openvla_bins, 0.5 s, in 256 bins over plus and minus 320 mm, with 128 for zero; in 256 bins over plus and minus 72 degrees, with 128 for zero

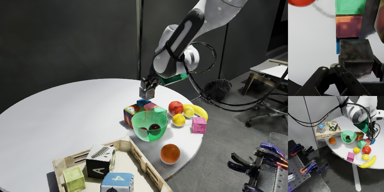R 24 -29 1048, -29 64 71, -79 26 -55, 50. Camera 566, 0 -90 -44

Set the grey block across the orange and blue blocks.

128 128 128 128 128 128 28
